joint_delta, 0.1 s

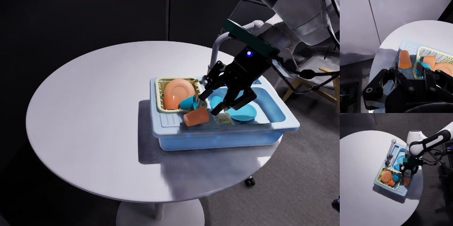R joints -1 21 -1 -119 65 131 51, 617 106 150, 21 67 -72, 97 -23 7, 56. Camera 328 465 502, 59 -48 -65, -61 -79 3

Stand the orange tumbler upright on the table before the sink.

R501518506512500500491501
